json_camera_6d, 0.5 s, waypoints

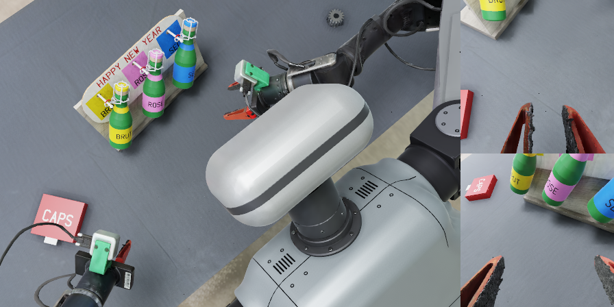R 7 -112 945, -85 16 50, 13 -86 49, 68. L -217 179 855, 19 -49 85, 96 26 -7, 22. Camera 1064, 0 -24 -97
{"right": {"position": [0.007, -0.112, 0.945], "rotation": [-0.508, -0.483, -0.713, 0.125, -0.861, 0.493], "gripper": 0.068}, "left": {"position": [-0.217, 0.179, 0.855], "rotation": [0.185, -0.832, -0.523, 0.964, 0.256, -0.066], "gripper": 0.022}}

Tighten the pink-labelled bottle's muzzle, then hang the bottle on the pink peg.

{"right": {"position": [0.151, -0.144, 0.934], "rotation": [-0.676, -0.197, -0.710, -0.043, -0.951, 0.305], "gripper": 0.068}, "left": {"position": [-0.217, 0.178, 0.855], "rotation": [0.183, -0.832, -0.523, 0.965, 0.254, -0.067], "gripper": 0.022}}
